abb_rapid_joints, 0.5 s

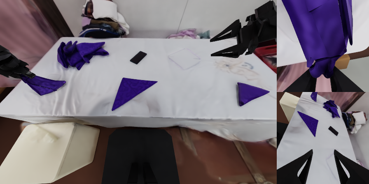R joints -83 71 76 -93 -51 62 11, 533 -277 262, 30 73 -61, 92 -4 39, 59. L joints 85 -63 -112 52 -49 -56 34, 535 692 79, 5 39 -92, -95 29 7, 27. Torso joints 137. Base. Camera 218 22 450, 50 0 -87, 0 -100 0
T_ROB_R: MoveAbsJ [-82.5,71.2,75.5,-92.7,-51.0,62.3,11.1], vmax, fine, tool0;
T_ROB_R: g_MoveTo 59.1;
T_ROB_L: MoveAbsJ [85.4,-62.7,-111.7,51.6,-48.7,-55.8,33.8], vmax, fine, tool0;
T_ROB_L: g_MoveTo 26.7;
Set_torso [137.4];
Set_base [0.0,0.0,0.0];

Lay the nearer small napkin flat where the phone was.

T_ROB_R: g_MoveTo 60.0;
T_ROB_L: MoveAbsJ [78.3,-57.6,-110.7,38.9,-46.6,-49.6,34.2], vmax, fine, tool0;
T_ROB_L: g_MoveTo 0.0;
